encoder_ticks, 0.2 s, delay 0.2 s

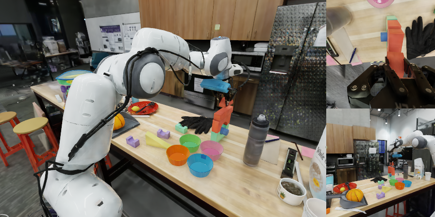R joints -7 22 -12 -84 3 124 1, 713 -228 243, 25 -12 -96, 35 94 -2, 34. Camera -128 -323 611, 78 44 -44, 47 -88 -4
1968,2303,1907,1087,2082,3456,2056,34

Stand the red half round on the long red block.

1955,2326,1918,1112,2108,3438,2021,0
